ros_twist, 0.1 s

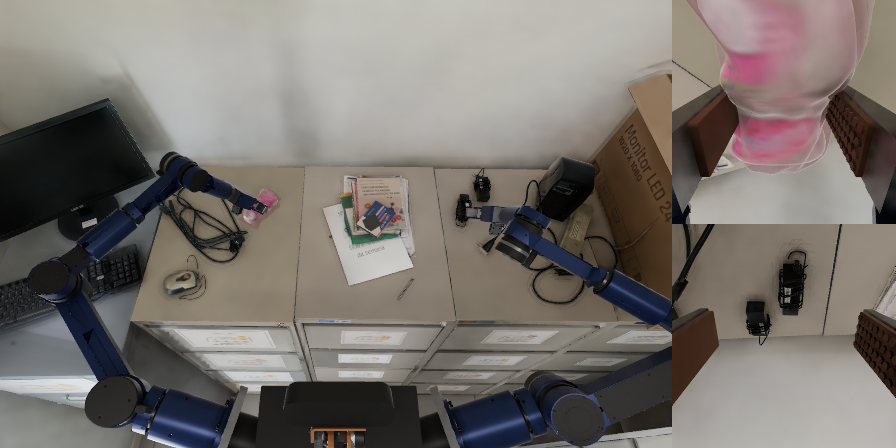R 527 -416 197, 57 -7 -82, 12 99 -1, 74. L 625 256 99, 38 -28 -88, 59 81 0, 47. Camera -91 -1 1134, 53 1 -85, 1 -100 -1

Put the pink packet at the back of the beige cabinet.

right_twist: {linear: {x: 0.000, y: 0.000, z: 0.000}, angular: {x: 0.00, y: 0.00, z: 0.00}}
right_gripper: {position: 0.075}
left_twist: {linear: {x: 0.231, y: 0.133, z: -0.008}, angular: {x: 0.00, y: 0.00, z: 0.71}}
left_gripper: {position: 0.041}
